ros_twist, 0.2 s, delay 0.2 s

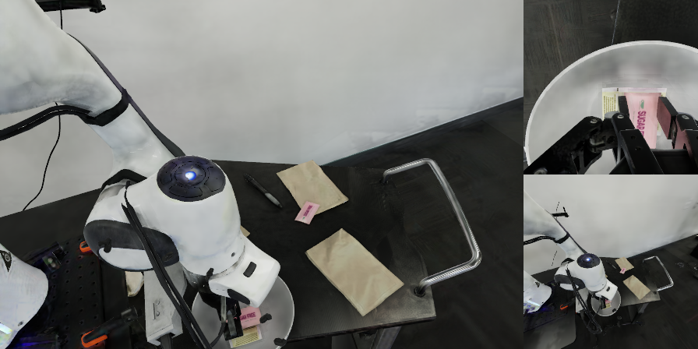R 375 -191 31, -1 0 -100, 11 99 0, 33. Camera 361 -481 632, 22 69 -69, 93 -37 -7

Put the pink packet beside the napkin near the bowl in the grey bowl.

twist: {linear: {x: 0.000, y: 0.000, z: 0.000}, angular: {x: 0.00, y: 0.00, z: 0.00}}
gripper: {position: 0.000}
